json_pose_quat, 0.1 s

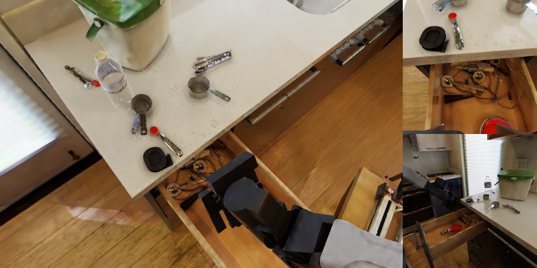R 432 103 21, 72 -6 -69, -9 -100 0, 74. Camera 370 238 615, 34 -30 -89, -64 -77 1
{"arm": {"position": [0.432, 0.103, 0.021], "rotation": [0.015, 0.918, -0.040, 0.394], "gripper": 0.074}}

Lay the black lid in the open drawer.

{"arm": {"position": [0.463, 0.112, 0.036], "rotation": [0.026, 0.914, -0.055, 0.400]}}
